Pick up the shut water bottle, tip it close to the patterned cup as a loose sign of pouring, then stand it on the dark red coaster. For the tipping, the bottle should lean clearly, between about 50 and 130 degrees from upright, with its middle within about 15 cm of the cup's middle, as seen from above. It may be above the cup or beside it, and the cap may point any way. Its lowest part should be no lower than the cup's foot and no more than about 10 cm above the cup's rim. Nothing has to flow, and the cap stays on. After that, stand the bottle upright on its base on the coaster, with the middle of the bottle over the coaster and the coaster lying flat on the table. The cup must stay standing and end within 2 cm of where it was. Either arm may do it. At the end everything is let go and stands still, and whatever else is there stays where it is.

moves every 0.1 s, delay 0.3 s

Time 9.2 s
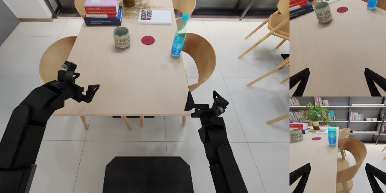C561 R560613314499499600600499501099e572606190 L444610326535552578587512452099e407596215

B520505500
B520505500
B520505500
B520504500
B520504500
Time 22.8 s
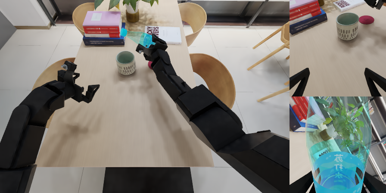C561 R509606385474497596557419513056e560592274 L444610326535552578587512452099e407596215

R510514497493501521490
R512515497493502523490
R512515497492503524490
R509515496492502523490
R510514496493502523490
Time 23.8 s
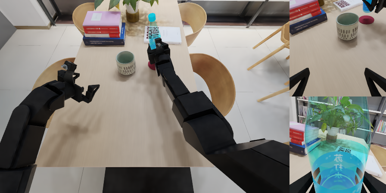C561 R515611386480498598598494519056e555596270 L444610326535552578587512452099e407596215

R512525498497502502490
R510520500
R511516502
R509511502
R508509501
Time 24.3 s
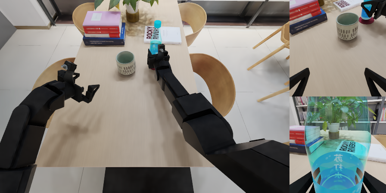C561 R515621384478499598598501522056e555595270 L444610326535552578587512452099e407596215

R508506501e506497505
R507504501e506498503
R503503499
R509504500
R509503500
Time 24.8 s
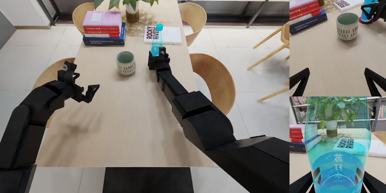C561 R514622384479499598598504521056e555594272 L444610326535552578587512452099e407596215

R509503500
R509504500
R508504500
R507504500
R504502500
R503502499
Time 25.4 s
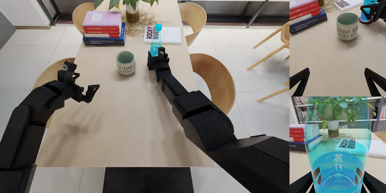C561 R515623384479499598598503521056e555594272 L444610326535552578587512452099e407596215

R502502499
R501502499
R501502500
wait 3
R501501500500500500535
R501501500500500500535
R500501500500500500530
R496500499500500500510
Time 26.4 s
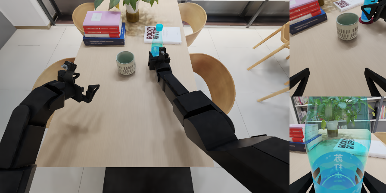C561 R516623385479499598598503521069e556594272 L444610326535552578587512452099e407596215

R494500499
R494498499
R496499499
R498498489
R501498479
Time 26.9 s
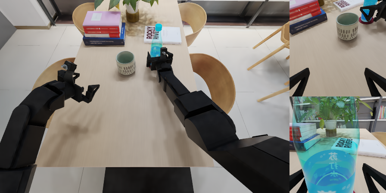C561 R518623385480499598598502520089e557596269 L444610326535552578587512452099e407596215

R505498462
R512496454
R515486452503499498500
R512476454504499497500e527517453
R507472465505499498500e523510467
R503476474504498499500
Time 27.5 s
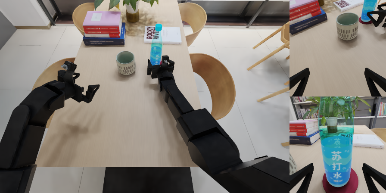C561 R520625367480503598598503520089e561604255 L444610326535552578587512452099e407596215

R502486487
R500493493
R501498497
R501500498
R501501497
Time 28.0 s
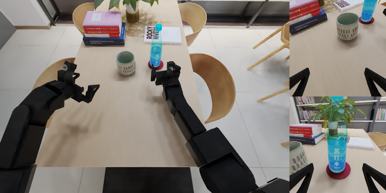C561 R522617357479499598598500521089e567608242 L444610326535552578587512452099e407596215

R501501497
R501501498
hold
hold
hold
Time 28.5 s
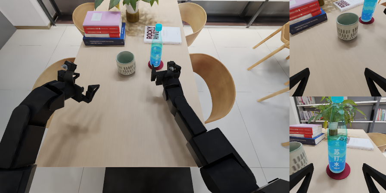C561 R522617356479499598598500521089e568608242 L444610326535552578587512452099e407596215

hold
hold
hold
hold
hold
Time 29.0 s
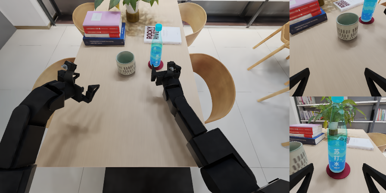C561 R522617356479499598598500521089e568608242 L444610326535552578587512452099e407596215

hold
hold
hold
hold
hold
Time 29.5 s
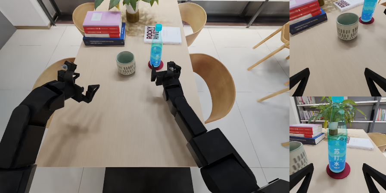C561 R522617356479499598598500521089e568608242 L444610326535552578587512452099e407596215

done
